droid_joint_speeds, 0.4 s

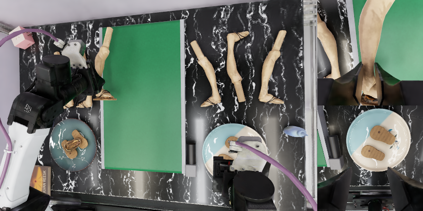R joints 4 78 72 -60 2 4, 283 -285 182, 42 0 -91, 1 -100 0, 62. L joints -19 140 137 -57 -4 -16, 534 129 113, 49 -8 -87, -5 -100 7, 20. Camera 453 -198 705, -1 20 -98, -1 -98 -20

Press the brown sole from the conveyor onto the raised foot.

[0.00, 0.00, 0.00, 0.00, 0.00, 0.00, 0.29, 0.00, 0.00, 0.00, 0.00, 0.00, 0.00, 1.00]
